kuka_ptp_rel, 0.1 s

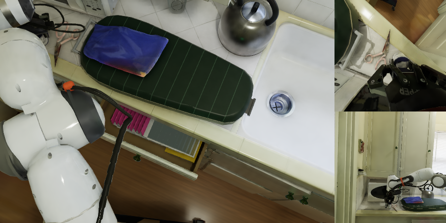R joints 30 60 5 -55 -3 116 13, 661 429 50, -2 3 -100, -33 94 3, 50. Camera 171 -82 997, 28 3 -96, 12 -99 0

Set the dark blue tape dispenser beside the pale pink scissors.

PTP_REL {A1 -0.12, A2 0.07, A3 0.17, A4 0.19, A5 -0.08, A6 -0.12, A7 -0.04}
GRIP(9.8)
